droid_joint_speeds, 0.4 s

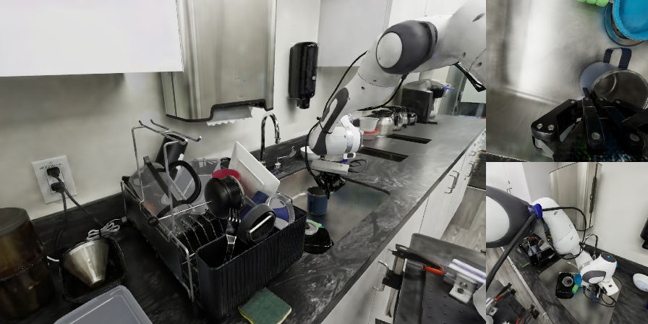R joints -32 50 -9 -100 13 149 34, 490 -423 -56, 0 0 -100, 100 9 0, 5. Camera 213 555 462, 56 -75 -35, -81 -59 -2

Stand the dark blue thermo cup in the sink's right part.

[0.15, -0.35, -0.07, -0.24, -0.04, -0.12, 0.10, 1.00]
